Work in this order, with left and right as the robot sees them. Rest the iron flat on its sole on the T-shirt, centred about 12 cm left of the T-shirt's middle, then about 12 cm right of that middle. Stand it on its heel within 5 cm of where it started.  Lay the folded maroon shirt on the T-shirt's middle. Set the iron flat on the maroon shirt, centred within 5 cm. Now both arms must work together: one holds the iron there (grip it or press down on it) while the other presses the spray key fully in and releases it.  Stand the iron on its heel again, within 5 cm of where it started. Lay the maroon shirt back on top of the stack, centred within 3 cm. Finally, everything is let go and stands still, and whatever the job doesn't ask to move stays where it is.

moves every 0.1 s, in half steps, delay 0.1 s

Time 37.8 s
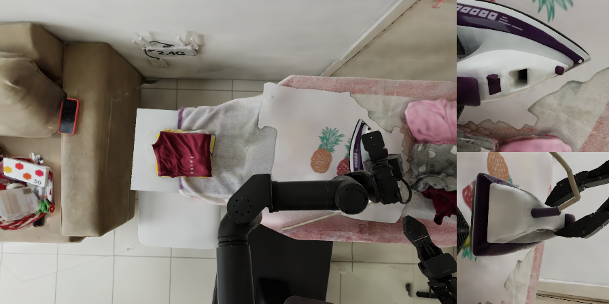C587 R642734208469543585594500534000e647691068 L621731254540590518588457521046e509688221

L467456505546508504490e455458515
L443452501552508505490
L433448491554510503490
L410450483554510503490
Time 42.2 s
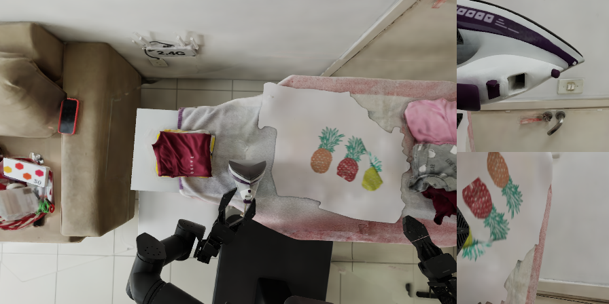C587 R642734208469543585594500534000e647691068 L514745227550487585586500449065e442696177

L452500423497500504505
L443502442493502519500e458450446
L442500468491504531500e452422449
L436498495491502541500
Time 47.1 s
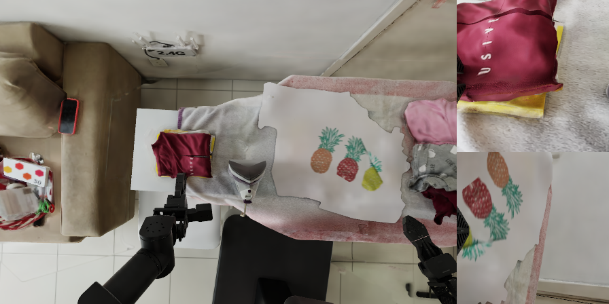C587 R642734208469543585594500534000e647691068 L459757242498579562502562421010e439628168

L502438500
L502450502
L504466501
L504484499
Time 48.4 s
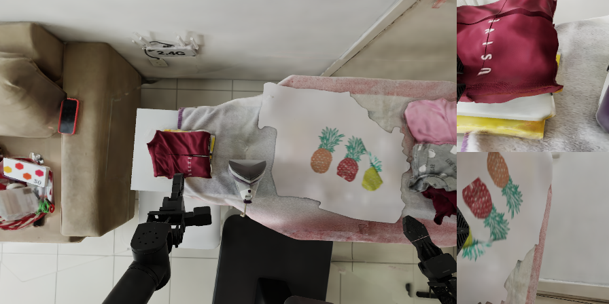C587 R642734208469543585594500534000e647691068 L459741242499579561502561421010e446615160

L551384545504510501491
L573394561502518500491
L594410566502522500491
L600418571506520501491
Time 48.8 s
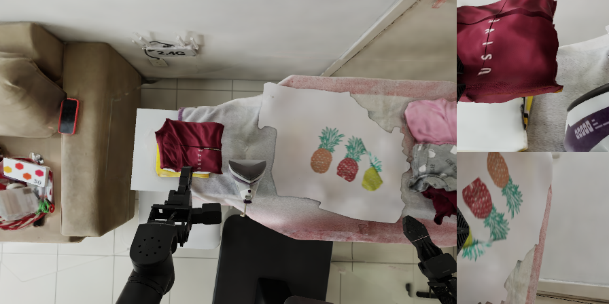C587 R642734208469543585594500534000e647691068 L471720250504580560496560420010e454606154

L619440552504520501491
L630454536502522500491
L641474516500522500491
L643484504500522500491
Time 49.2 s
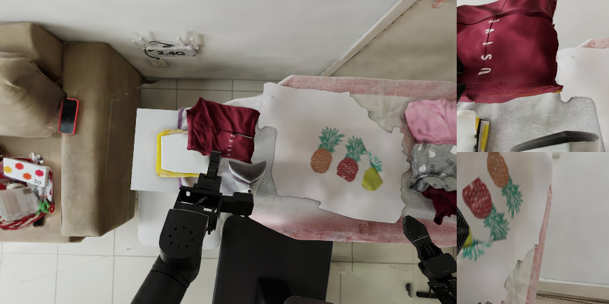C587 R642734208469543585594500534000e647691068 L494709260512578561486562423010e458604160

L645498492500522502491
L644504488500520502491
L643520479500520502491e548498575
L640528477500520502491e555502582
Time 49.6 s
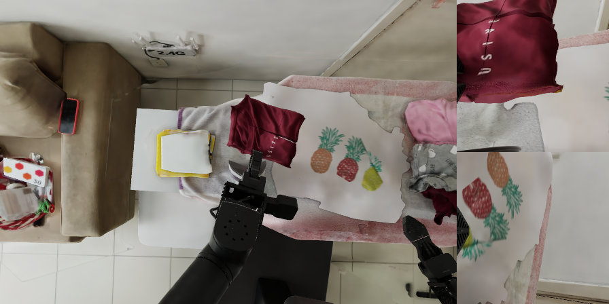C587 R642734208469543585594500534000e647691068 L522708259519578559476562425010e467601172

L639544470498520500491
L634554476500520500491
L622572474498518502491
L616582473498516502491
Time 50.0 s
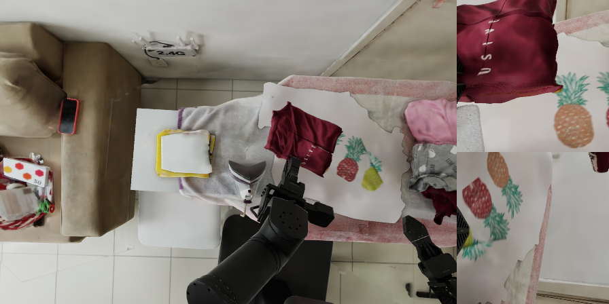C587 R642734208469543585594500534000e647691068 L549717254527578556467562429010e482603189

L606594471498516502491e585562597
L600602470498516500491e575582598
L592608469498514500491
L584608471498512500491
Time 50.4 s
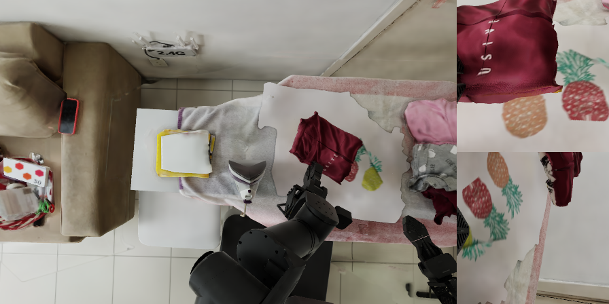C587 R642734208469543585594500534000e647691068 L568732250532578554460562433010e498612205

L562602478498508500491e546606566
L543598485498506500491e520612560
L527590486
L516582490
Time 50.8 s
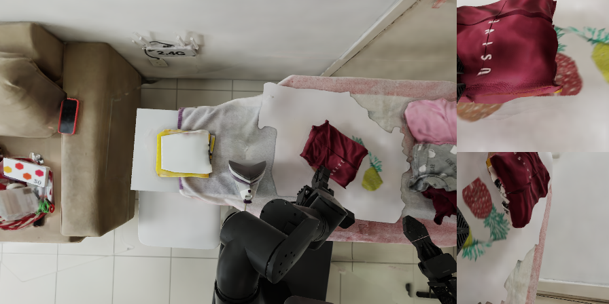C587 R642734208469543585594500534000e647691068 L581754246535578551455562436010e509633219

L505562497e494576525
L500546498e478568521
L504520501498498500514
L508502501498500500511
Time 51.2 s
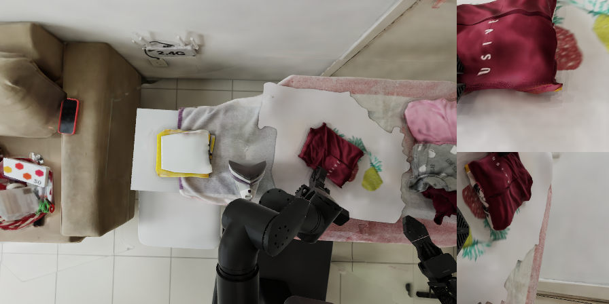C587 R642734208469543585594500534000e647691068 L582765246535578551455562436010e509646223

L507494505500500500521e481516505
L509492510500500500515e477520506
L506498501498500498510
hold
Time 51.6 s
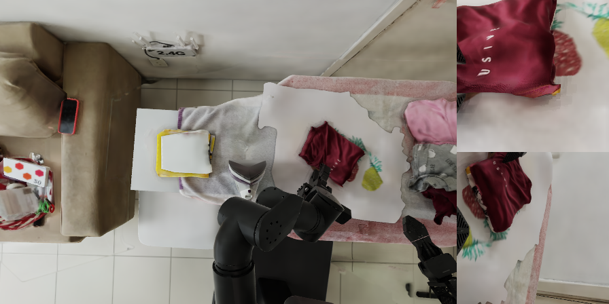C587 R642734208469543585594500534000e647691068 L584764247535579551455562436030e507648224

hold
hold
hold
hold
hold
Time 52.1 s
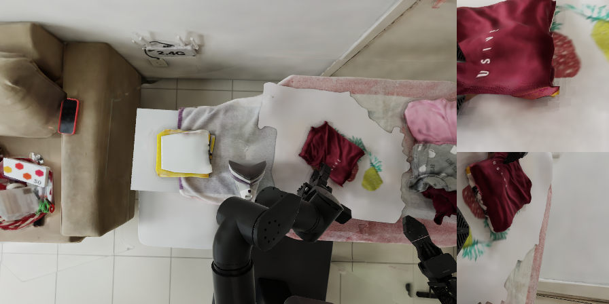C587 R642734208469543585594500534000e647691068 L584765247536578551455562436032e506648224

L493486491
L489472482
L472442459499496492511
L458424438498494486511e413480489
L445434418497488471510e378512488
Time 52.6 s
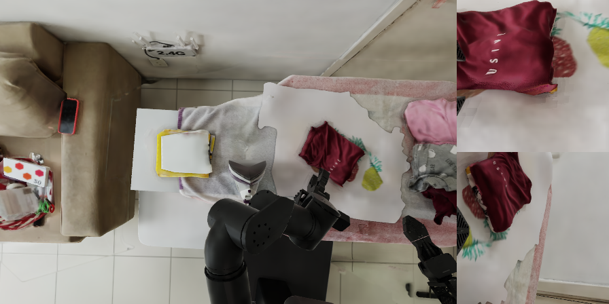C587 R642734208469543585594500534000e647691068 L579757241537577551459563434037e499646223

L444450408497482457505
L434470398492478452500
L430476397490478452500
L424480406489478454500
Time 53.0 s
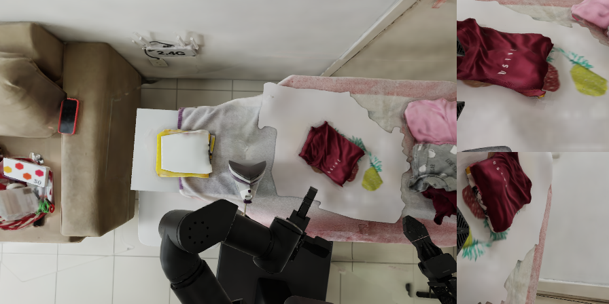C587 R642734208469543585594500534000e647691068 L568746225553563557490571431044e471653216

L421484412489478454500
L411494424489476454500
L402500433487476455500
L391504451488474451500e453460429
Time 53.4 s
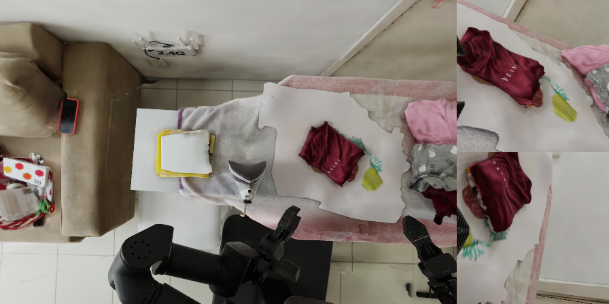C587 R642734208469543585594500534000e647691068 L554741211563546563523567429044e443664194

L372500462491470442500e478468460
L344518472489470441500e477498458
L334530484487470445500
L338532497489472447500e466556415
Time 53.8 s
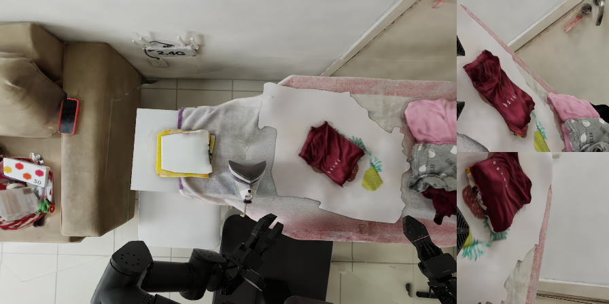C587 R642734208469543585594500534000e647691068 L535738207565524572556548433044e436663182

L351534504492474452500e465572393
L388534516495476459516
L423528526498478461516
L458520535500480465523
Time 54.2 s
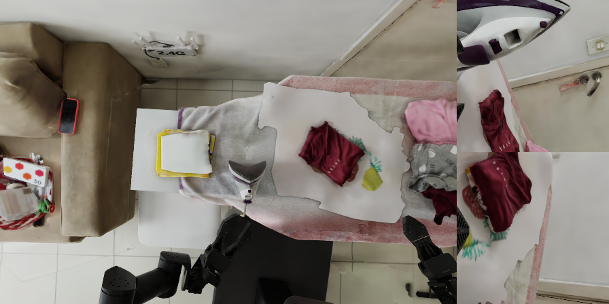C587 R642734208469543585594500534000e647691068 L511743207557507582580519443051e431677162

L481520539499482469516
L497512530500488478515
L501512518500492486509
L500506512501496494505e511522482
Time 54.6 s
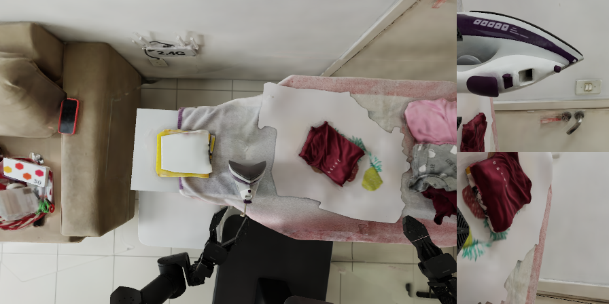C587 R642734208469543585594500534000e647691068 L507746213549497587587501451073e434692146

L499502504
L497500504
hold
hold
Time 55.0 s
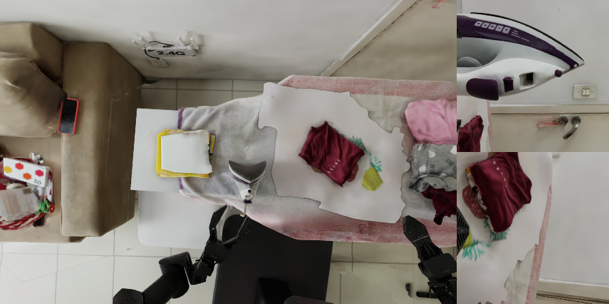C587 R642734208469543585594500534000e647691068 L507746214547496588588500453076e436695144

L509500520504500499500
L518500537507500497500
L529500560509498495500
L537498571509498495500
L531494558507498497494
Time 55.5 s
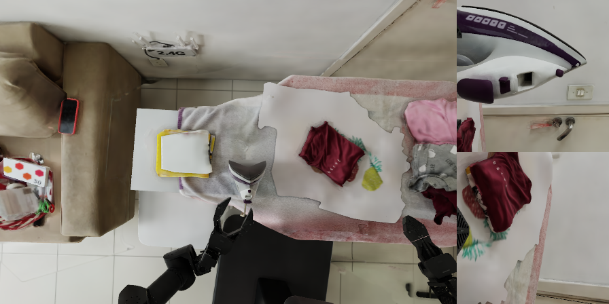C587 R642734208469543585594500534000e647691068 L512747222547492588588499453076e438700144

L520494540502500500494
L511498520500500500460
L505496507502500500460
L502500500500500500460
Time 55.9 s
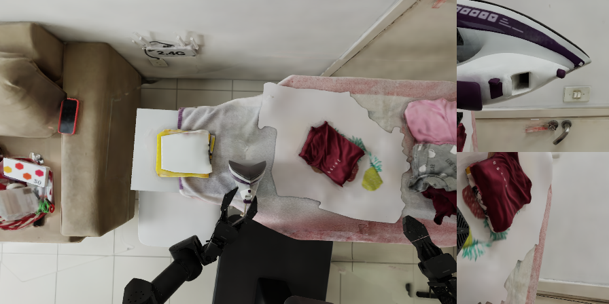C587 R642734208469543585594500534000e647691068 L515746229546490588588500453057e440703146

L500502500500500500460
L500502500500500500460
L500500500500500500460
hold
